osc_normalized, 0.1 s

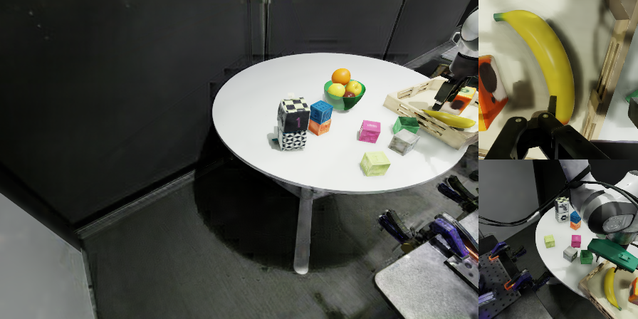R 480 -311 92, 1 -1 -100, -14 99 -1, 75. Camera 156 550 564, 66 -25 -71, -43 -90 -8

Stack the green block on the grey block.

[0.019, 0.052, 0.009, 0.000, 0.003, -0.116, -0.71]
